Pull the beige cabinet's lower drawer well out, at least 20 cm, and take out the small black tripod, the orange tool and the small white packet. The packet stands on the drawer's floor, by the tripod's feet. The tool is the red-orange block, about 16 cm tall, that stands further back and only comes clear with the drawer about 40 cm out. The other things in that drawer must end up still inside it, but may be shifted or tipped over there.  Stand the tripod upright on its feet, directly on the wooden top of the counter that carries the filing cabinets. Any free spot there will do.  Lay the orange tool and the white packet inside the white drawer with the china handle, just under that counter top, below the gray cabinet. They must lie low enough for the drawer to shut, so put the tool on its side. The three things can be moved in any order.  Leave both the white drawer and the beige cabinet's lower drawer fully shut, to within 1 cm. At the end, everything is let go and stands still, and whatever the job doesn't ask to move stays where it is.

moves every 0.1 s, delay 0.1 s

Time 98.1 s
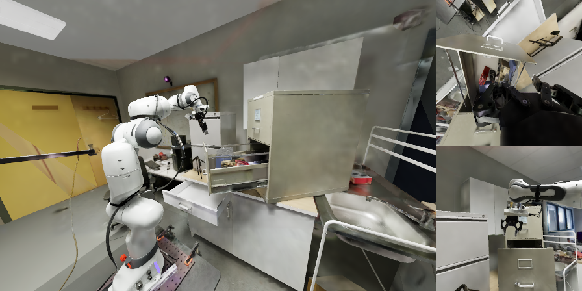C513 R480533492523595522467487593069e415515379

R571512469503515506500
R573512472503515506500
R576511474503515506500
R578509477503515505500
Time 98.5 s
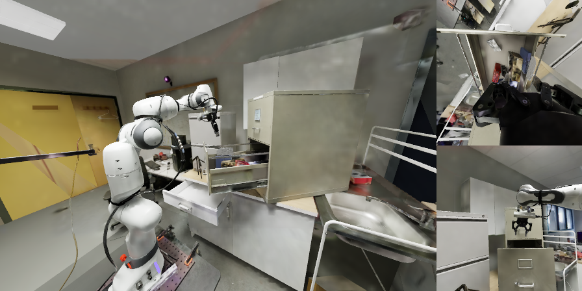C513 R503536479523595519485484598069e419516380

R580508478503515505500
R581507479503514505500
R573518483499512506500
R565528486495510507500
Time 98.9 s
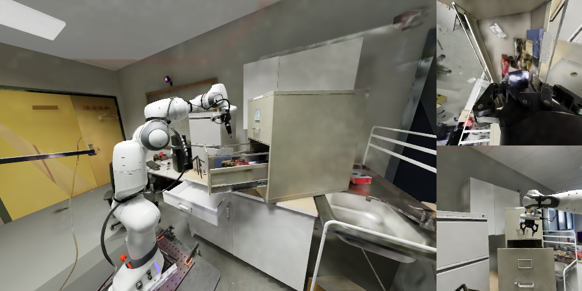C513 R527538469524596517504481598069e428520386

R547550496489506508500
R534567504484503510500
R520571510486501509500
R513567509489499506500
